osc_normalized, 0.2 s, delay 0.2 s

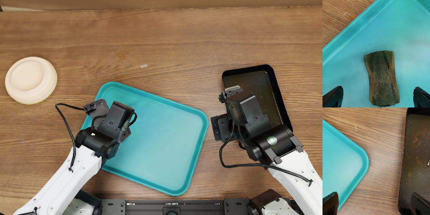R 251 -149 173, 47 13 -87, 27 -96 0, 73. L 245 204 107, 44 22 -87, 44 -90 -1, 70. Camera 35 24 915, 32 2 -95, 0 -100 -2

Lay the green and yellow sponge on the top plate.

[0.000, 0.000, 0.000, 0.000, 0.000, 0.000, -0.59, 0.021, 0.003, -0.204, 0.000, 0.014, 0.082, -0.36]
